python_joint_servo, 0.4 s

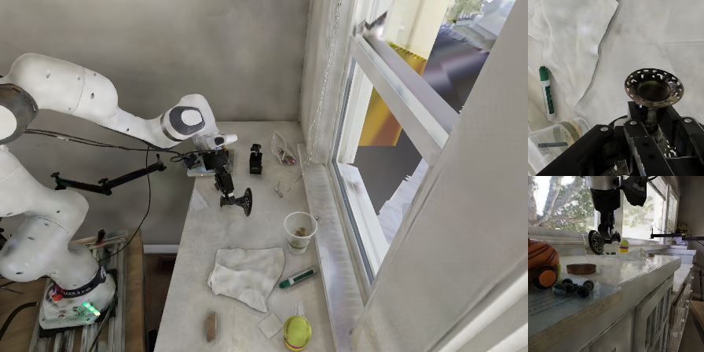R joints -23 -10 43 -134 -39 116 33, 482 26 87, 15 -65 -74, -9 74 -67, 23. Camera 375 -617 753, 24 71 -66, 95 -32 0
arm.servo_j([-0.405, -0.181, 0.755, -2.330, -0.687, 2.019, 0.568])
arm.gripper.move(0.023)

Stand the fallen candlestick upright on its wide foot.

arm.servo_j([-0.387, -0.021, 0.780, -2.171, -0.812, 1.793, 0.242])
arm.gripper.move(0.000)
